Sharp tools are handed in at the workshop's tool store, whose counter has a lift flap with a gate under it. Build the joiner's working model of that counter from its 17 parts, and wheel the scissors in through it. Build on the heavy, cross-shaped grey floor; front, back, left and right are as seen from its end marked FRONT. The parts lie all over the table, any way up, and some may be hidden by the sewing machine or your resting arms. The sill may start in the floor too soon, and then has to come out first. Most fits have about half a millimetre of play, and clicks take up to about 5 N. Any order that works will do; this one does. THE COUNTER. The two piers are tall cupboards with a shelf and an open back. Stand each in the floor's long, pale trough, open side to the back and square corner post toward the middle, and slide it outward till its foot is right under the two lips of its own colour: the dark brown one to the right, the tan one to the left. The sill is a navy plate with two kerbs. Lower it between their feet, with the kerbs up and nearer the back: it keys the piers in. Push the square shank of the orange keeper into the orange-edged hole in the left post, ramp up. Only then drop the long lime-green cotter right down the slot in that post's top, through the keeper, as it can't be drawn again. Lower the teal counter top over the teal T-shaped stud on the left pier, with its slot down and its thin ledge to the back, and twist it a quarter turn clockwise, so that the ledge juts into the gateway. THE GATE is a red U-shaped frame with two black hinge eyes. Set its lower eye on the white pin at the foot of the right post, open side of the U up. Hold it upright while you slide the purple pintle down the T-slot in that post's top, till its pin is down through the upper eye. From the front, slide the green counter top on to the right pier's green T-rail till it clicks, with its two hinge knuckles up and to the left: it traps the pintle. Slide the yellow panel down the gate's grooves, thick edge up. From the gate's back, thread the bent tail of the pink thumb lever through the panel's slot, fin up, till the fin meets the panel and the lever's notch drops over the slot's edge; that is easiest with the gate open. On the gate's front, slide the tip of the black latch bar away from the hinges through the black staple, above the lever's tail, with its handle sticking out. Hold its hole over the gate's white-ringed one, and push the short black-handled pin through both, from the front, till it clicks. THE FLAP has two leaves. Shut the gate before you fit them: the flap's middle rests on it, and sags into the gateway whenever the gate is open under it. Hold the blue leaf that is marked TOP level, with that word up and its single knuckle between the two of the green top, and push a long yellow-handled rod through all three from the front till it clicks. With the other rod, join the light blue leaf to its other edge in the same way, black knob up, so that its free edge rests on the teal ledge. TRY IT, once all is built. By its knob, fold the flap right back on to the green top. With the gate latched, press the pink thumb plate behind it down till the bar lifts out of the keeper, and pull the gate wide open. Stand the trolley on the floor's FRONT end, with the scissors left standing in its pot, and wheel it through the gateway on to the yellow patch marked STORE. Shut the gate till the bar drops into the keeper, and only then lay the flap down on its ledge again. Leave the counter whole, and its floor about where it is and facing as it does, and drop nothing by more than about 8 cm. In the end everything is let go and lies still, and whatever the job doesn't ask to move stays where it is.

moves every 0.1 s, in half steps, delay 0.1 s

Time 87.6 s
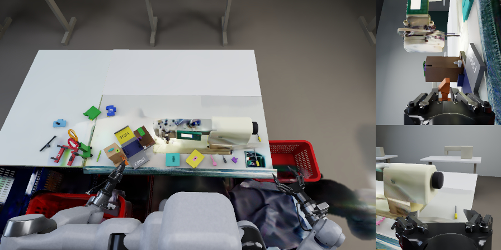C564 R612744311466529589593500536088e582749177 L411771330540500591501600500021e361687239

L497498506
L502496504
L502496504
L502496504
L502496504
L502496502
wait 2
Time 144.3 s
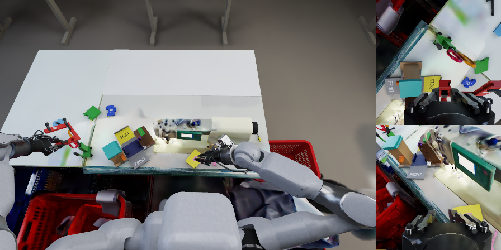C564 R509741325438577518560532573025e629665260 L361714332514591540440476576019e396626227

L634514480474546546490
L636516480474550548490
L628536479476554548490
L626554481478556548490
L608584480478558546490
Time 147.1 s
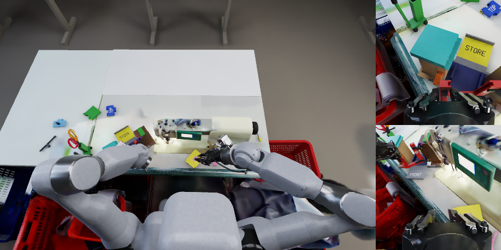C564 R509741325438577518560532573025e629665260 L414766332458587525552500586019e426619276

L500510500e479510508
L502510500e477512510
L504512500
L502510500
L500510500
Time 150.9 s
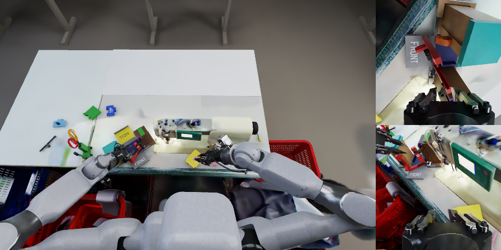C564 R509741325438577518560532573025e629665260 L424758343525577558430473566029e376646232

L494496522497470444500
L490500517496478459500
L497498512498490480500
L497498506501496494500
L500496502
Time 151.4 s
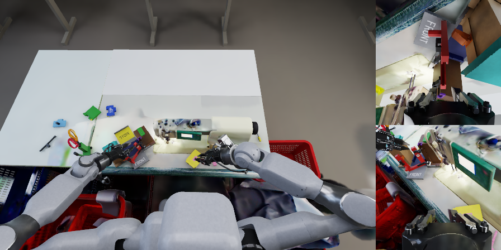C564 R509741325438577518560532573025e629665260 L423757347540567563414503551029e371654229

hold
hold
L502496502
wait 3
L504506504
L507510511
L511518513
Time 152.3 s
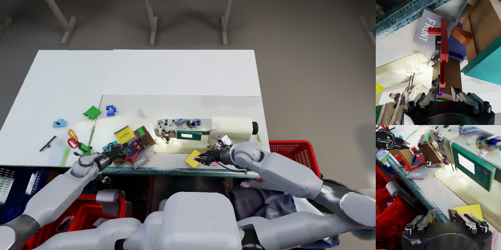C564 R509741325438577518560532573025e629665260 L424757348540566564414504550029e370655229

L511524515
L509522511
L507518509
L502514504
L498510500
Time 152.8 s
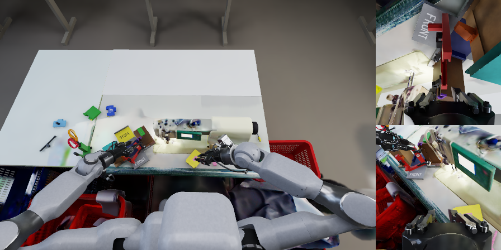C564 R509741325438577518560532573025e629665260 L427760352540566564414504551029e367661232

L496506498
L498506498
L498506498
L498506498
L498506498
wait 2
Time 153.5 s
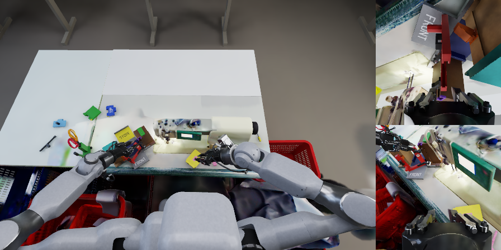C564 R509741325438577518560532573025e629665260 L426761352540566563414504551029e367662232

hold
hold
L500500500500502500471
L500500500500502500471
L500500500502500500482
L500500500502500500489
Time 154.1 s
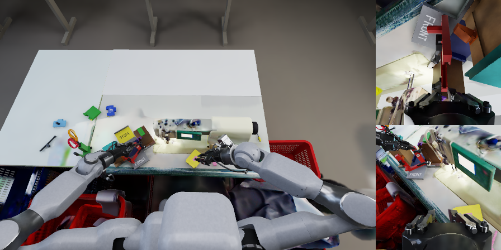C564 R509741325438577518560532573025e629665260 L426761352540566563414504551012e367662232

L500500500500500500489
L500500500500500500489
hold
L506498505497514506490
L511496509497526514490
L507496513497532510490
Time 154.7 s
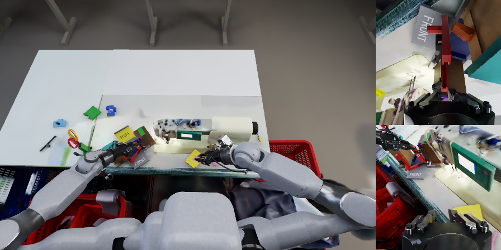C564 R509741325438577518560532573025e629665260 L427761352542568560418501557012e366664233

L503498512500536502490
L499500512500534498490
L499500512500532498490
L499498510500524498490
L499498510500514498490
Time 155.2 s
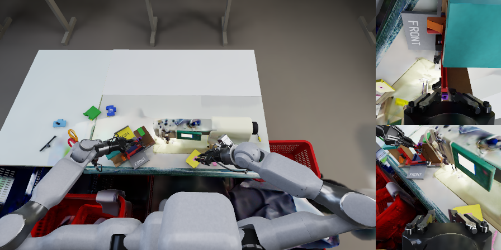C564 R509741325438577518560532573025e629665260 L428761354556570544439499579012e362676238

L499498506500506500490
hold
hold
hold
L500498502500500500514
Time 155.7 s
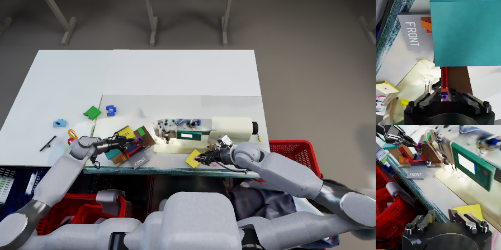C564 R509741325438577518560532573025e629665260 L428761354558570541443499582012e361682239

L500498500500500500511
L500500500500500500508
hold
hold
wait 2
R518494504507492493527
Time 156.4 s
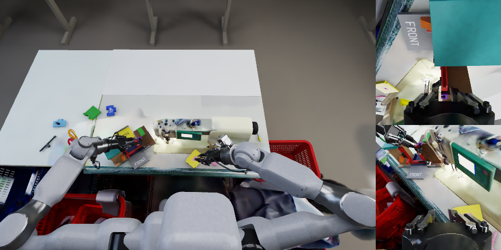C564 R509741325438577518560532573025e628663259 L428761354558570541443499582021e361682239

R535486507513486485527
R563476516520478476519e468408451
R583472515525470470505e467412441
R588476522525470470500
R583482519521472472500
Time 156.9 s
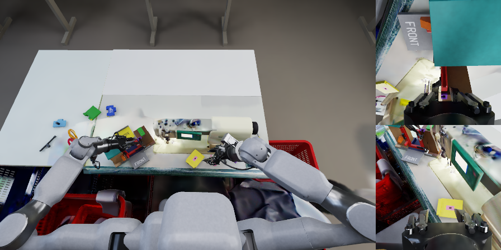C564 R523737326450585519547509588052e623649251 L428761354558570541443499582021e361683239

R581490517519470472500e483466466
R583496517519466472500e473454465
R593518518517462467500
R595534519517458463500
R583570513516450459500e472468522
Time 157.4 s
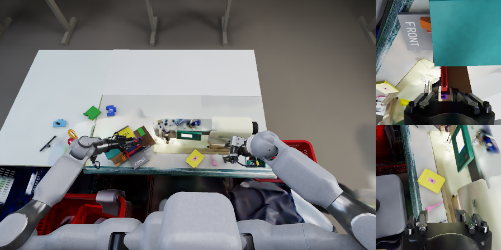C564 R544738331469593521514483598052e619641246 L428761354558570541443499582021e361683239

R569598510514446455500e465468551
R552622499506444454500
R537628495502440454500
R533632495498440454500
R531632493494440453500e429512640
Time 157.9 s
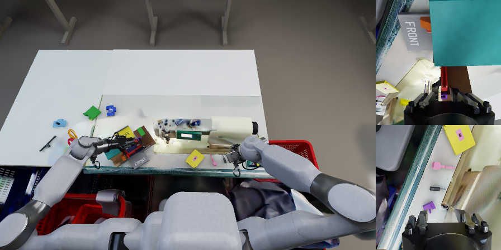C564 R560764334499597523455479587052e608635262 L428761354558570541443499582021e361683239

R525608492491452463500e441526619
R516582495492464473500
R510542503497482486500
R502514498
hold
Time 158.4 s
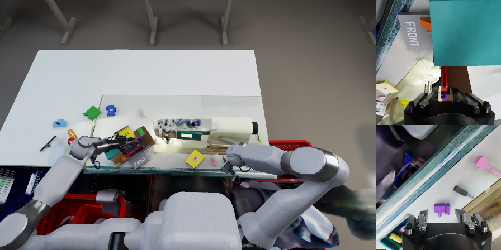C564 R565785333516596521427498568052e595638286 L428761354558570541443499582021e361683239

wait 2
R500506502
R500514504
R502522504
R501524506
R501520506
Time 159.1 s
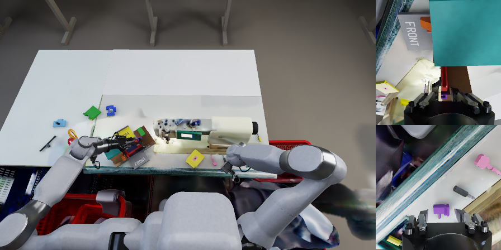C564 R565788334516596521427497568052e595640288 L428761354558570541443499582021e361683239

R502516504
R502508502
hold
hold
hold
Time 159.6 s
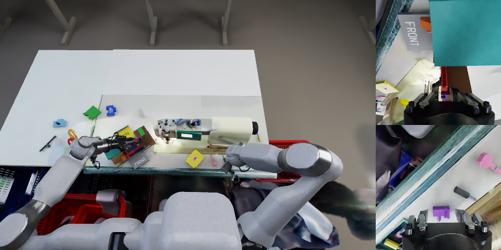C564 R565790334516596521427497568052e594642290 L428761354558570541443499582021e361683239

R500500500500498500460
R500500500500498500460
R500500500500500500460
R500500500500500500469
R500500500500500500469
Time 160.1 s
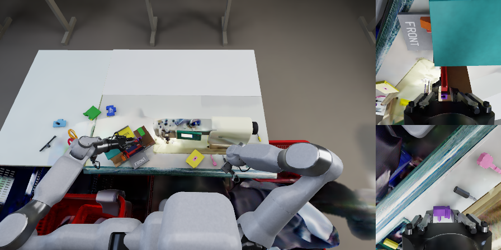C564 R565791334516596521426497568032e595641290 L428761354558570541443499582021e361683239

R500500500500500500469
R500482500
R500466500
R460460498509510517490
R422462493515522533490
R393464486518526546490
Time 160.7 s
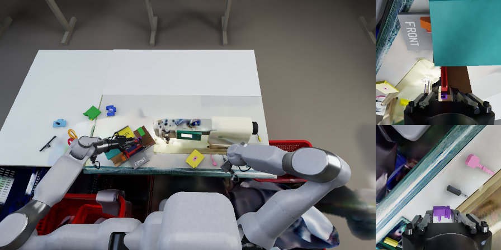C564 R560784335510596524431489572032e599641285 L428761354558570541443499582021e361683239

R381464485519528552490e593556446
R377466483515528556490e590574454
R377468481511526557490
R379468481507526559490
R379470479505526559490
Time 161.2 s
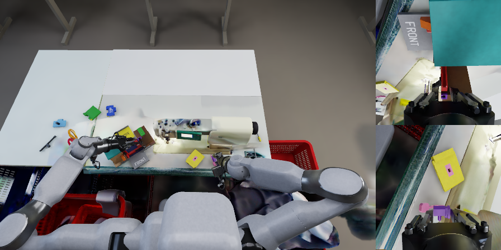C564 R531774333473587541467452581032e618655274 L428761354558570541443499582021e361682239

R383470481501522556490
R385470480497520558490e512564525
R385470484495518560490 L491486493
R387474482493516558490 L479474486
R385472482491512559490 L490442477500490502500
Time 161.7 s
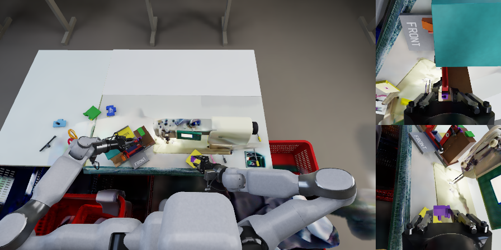C564 R501765330441563550513446583032e623674279 L427760353559570541443500582021e362678238

R383472480488510561490 L511418469498478502500
R385474486486508561490 L548412454491472505500
R383476487485504561490 L571420442483468509500
R385486504488502539490e420580581 L588454436481476512500e548414478
R386498514493502515490 L588482440480482516500e553408513
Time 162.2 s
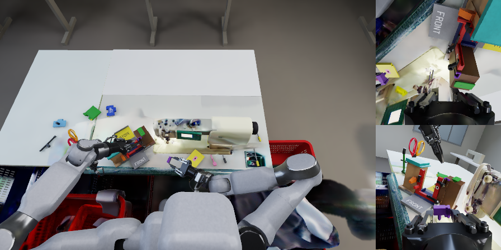C564 R471757327419530550542471586032e612693297 L435742344545576547424504565021e372653230

R405500526499500506490 L573524442474484520500
R433510530 L563538451474486520500
R472512526e455488530 L550554460472486522500e600390597
R491502509e472474520 L541564466470488523500e636380617
L527562472472490524500
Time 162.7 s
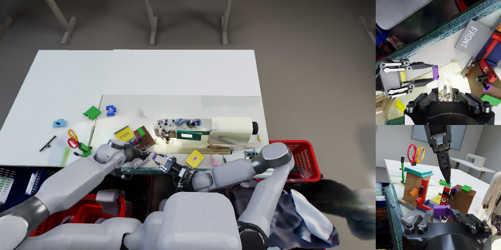C564 R454758331418526550544474586032e595700311 L450748333524591534414504550021e388632242

L520548482478492520500
L511524493489496511500
Re491488505 L504508498e531486517
Re491488505 Le516492503
hold
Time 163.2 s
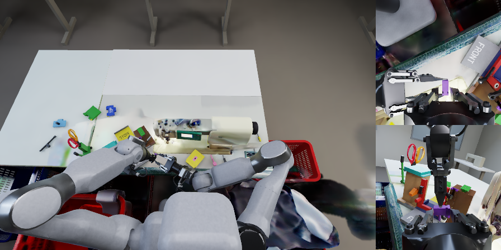C564 R454758332418526550544474586032e593697312 L454756329513596523411501546021e406620258

hold
hold
L497512506
L497522508500498500500
L498528504e525496530
L500526502e530494529
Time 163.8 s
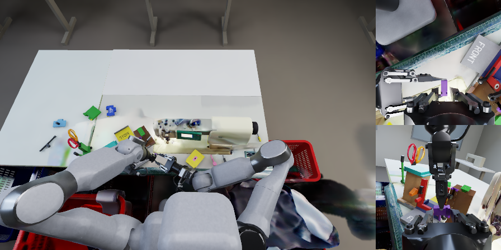C564 R454758332418527550544474586032e593697312 L454758331513596524411501545021e407620260

L498516500
L500508498
hold
hold
hold
L500502500500500500478
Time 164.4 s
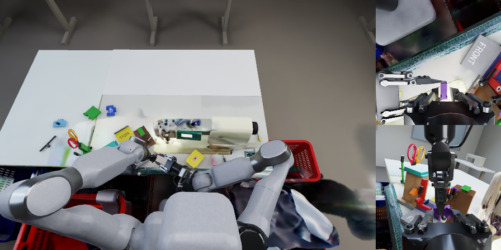C564 R454758332418527550544474586032e593697312 L454761331512596523411500545021e411619263

L500502500500500500478
L500500500500500502488
L498500500500500502488e510496501
L498500500500500500488
hold
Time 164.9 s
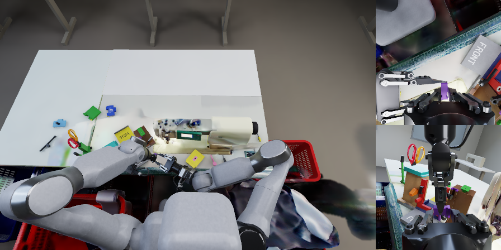C564 R454758332418527550544474586032e593697312 L454761331512597523411500545013e411619263

R500500500500500500514
R500500500500500500514
R500500500500500500512
hold
R509498495e496480502
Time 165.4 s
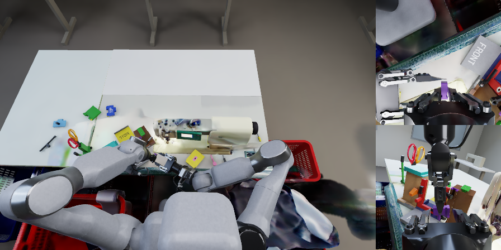C564 R454758332418527550544474586044e593696312 L453761331512597523411500545013e411619263

R517496491e502476498
R519494486
R519494488
R519494488
R519494488
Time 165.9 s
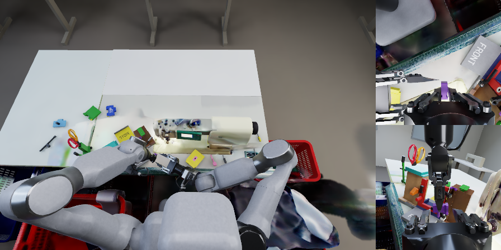C564 R458757330418527550544474586044e595693311 L454761331512597523411500545013e411619263

R511496491
R502498496
hold
hold
R516494497505488494500 L489494513506484501490
R532490497509476489500 L478488526510466499490
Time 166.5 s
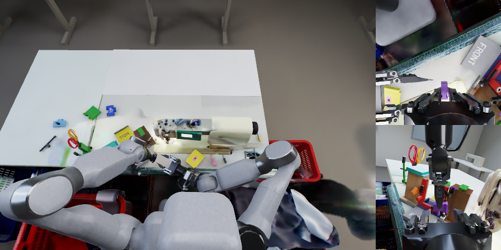C564 R460756328417527548542473587044e598690309 L453761331512596524410500543013e412619263

R550482502516468483500 L469484531510454499490
R556482501518462478500 L465482535508448499490
R564480506518464474500 L465480535502448498490
R566478506519464470500 L464478539498450498490
R570474506519464464500 L464478541494452497490
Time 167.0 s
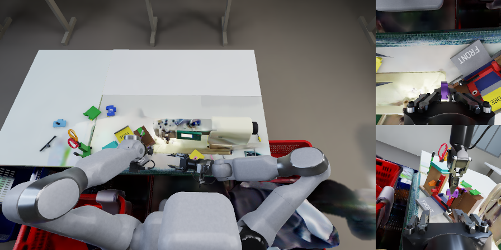C564 R472753325411539524505457590044e610671295 L446756339501595532400501500013e418616262

R574472507520464460500e524430432 L464482539488450497490
R582470507521466450500e512428435 L465486537480452494490
R588468506521470444500 L464486539476456494490e498518550
R594458504520474436500 L464486543475458492490e481530557
R602462501518480429500 L474486542473462488490
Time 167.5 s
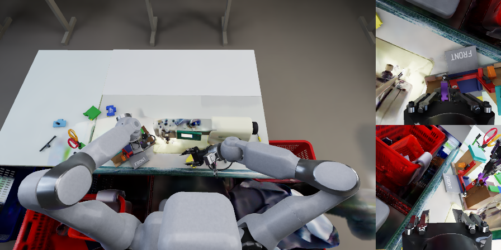C564 R493747323433574506456454577044e612651279 L436751347494599515409501458013e423617269

R584464506515490441500 L479502532481476490490
R566472504512496453500 L482518524488486495490e466536543
R532486501506500474500 L494528503492492497490e455534528
R506492501503500492500e498496498 L506528503
Re508510505 L506518499
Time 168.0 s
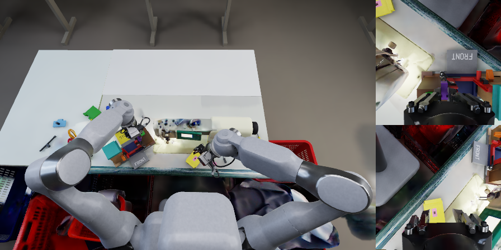C564 R509741324467594510435469570044e603633270 L432752353499600503418500443013e417624279

L502512496
L502508496
L502506496
L502506496
L502506496
L502506496
L502504498
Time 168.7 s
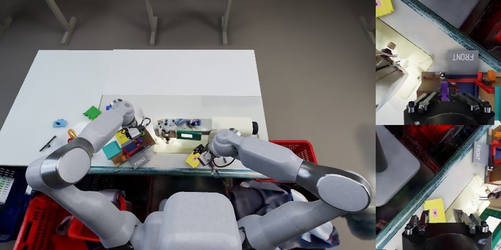C564 R509741323467594510435470570044e604634271 L433754353499600502418500443013e417624280

hold
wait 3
L500504500
L500506500
L500508498
L500510498498502500490e473516506
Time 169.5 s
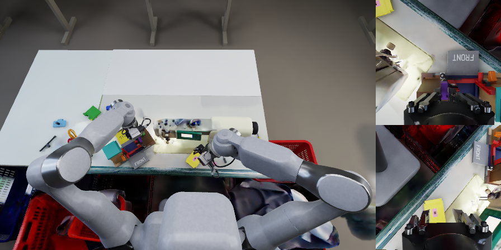C564 R509741323467594510435470570044e604634271 L433755353499600502418500443013e416625280

L500510498e467520505
L500508500500504498490
L498506500
L500506498
L500508498498498500490
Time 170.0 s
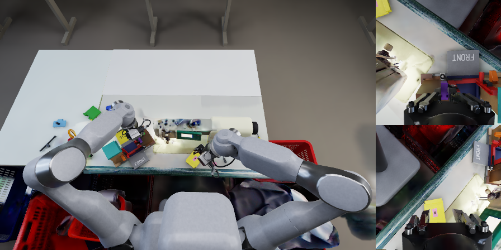C564 R509741323467594510435470570044e604634271 L433757353500600502417501445013e412628281

L500508500e482514504
L500510500500498502490e478516504
L502510498
L502506496
L500506498
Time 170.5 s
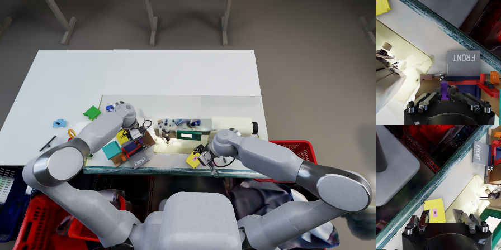C564 R509741323467594510435470570044e604634271 L433759353499600501417500444013e409630282

L500510498
L500510498e486512503
L500508498e484512503
L502510498
L500508498
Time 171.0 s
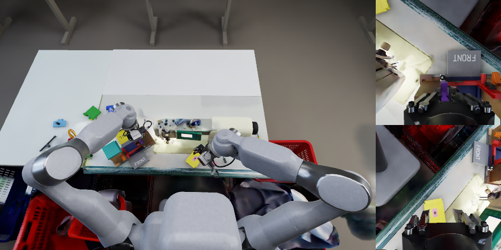C564 R509741323467594510435470570044e604634271 L433761353499600501417500443013e407632283

L500504498
hold
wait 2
L500502498500498500514
L500500498500498500511
L500500498498500498509
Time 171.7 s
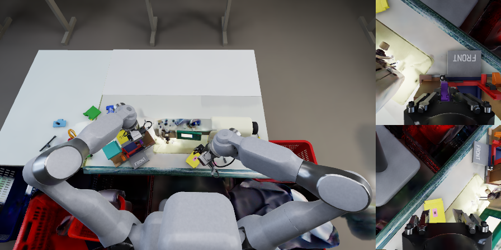C564 R509741323467594510435470570044e604634271 L433762353499600501418500443017e407632283

hold
hold
hold
hold
L500482502
L500464502
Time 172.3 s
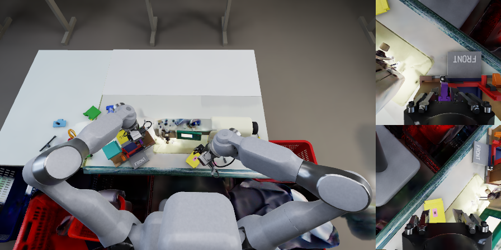C564 R509741323467594510435470570044e604634271 L433761352500600500418500443022e407632283

L489428513502500500540
L478400520504500500540
L441440551508498505540
L407492570509496507531e465532513
L391532571509490511519e461548529
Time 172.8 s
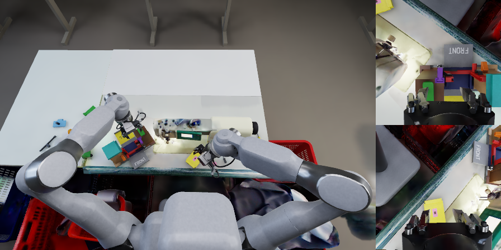C564 R509741323467594510435470570044e604634271 L425748358497600502418499443069e406630279

L397544569513488513509
L403544570515490515500
L398546565513488517500
L394548567515488517500
L394548567515488517500
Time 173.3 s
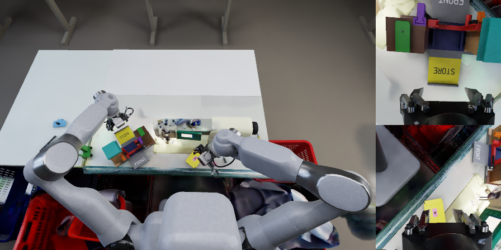C564 R509741323467594510435470570044e604634271 L399758376483598513424496435082e401640287

L396548565515488515500
L396548567515488515500
L394548565515488515500
L392546565517490516500
L394546565517490516500
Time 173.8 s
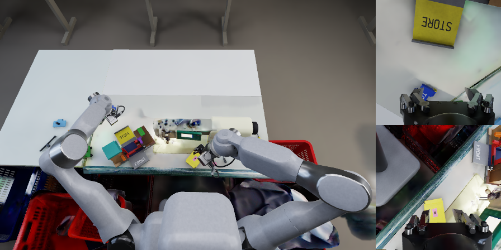C564 R509741323467594510435470570044e604634271 L372769394468591525432496427082e401652298

L392546565517490516500
L392546567516490518500
L393546569516490518500
L417538557515492513500
L434528544511494509500
